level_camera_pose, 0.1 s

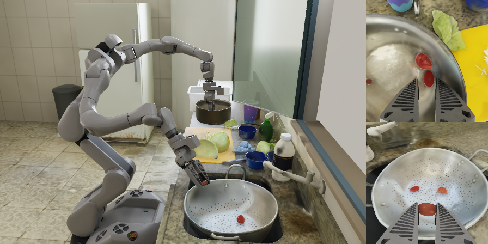R 89 721 1206, 54 77 -35, -55 0 -84, 42. L 199 714 2060, 11 99 -11, -32 -7 -94, 43. Camera 920, 0 34 94, 100 0 0
R522680552554577465445500416042 L550678765511599489468493406043

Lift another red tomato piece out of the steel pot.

L550682765511599489467493406045
